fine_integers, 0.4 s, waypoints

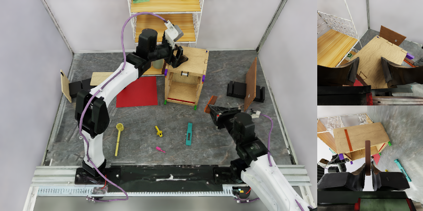R 248 -197 168, 92 21 -34, -34 -4 -94, 17. L 456 -68 288, 47 -85 -21, -88 -48 -3, 69. Camera -189 12 955, 50 2 -87, 0 -100 -3
24814,-19689,16817,-15590,12823,-8646,1681,45572,-6758,28845,17539,-10691,14439,6932

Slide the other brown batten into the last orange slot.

23606,-15861,21213,-14077,8477,-8430,0,45394,-6763,27349,17791,-10799,13890,6980
